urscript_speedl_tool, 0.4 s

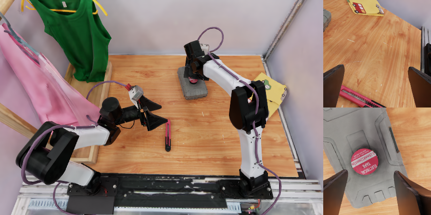R 158 753 622, 15 78 61, 98 -4 -19, 65. L -14 677 376, 95 0 30, 28 -40 -88, 87. Camera 854, -2 86 51, 100 2 0

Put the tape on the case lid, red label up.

speedl(in_tool([-0.012, 0.046, -0.088, 0.02, 0.02, 0.00]), a=5) # right
rq_move(66) # right
speedl(in_tool([0.000, 0.000, 0.000, 0.00, 0.00, 0.00]), a=5) # left
rq_move(0) # left
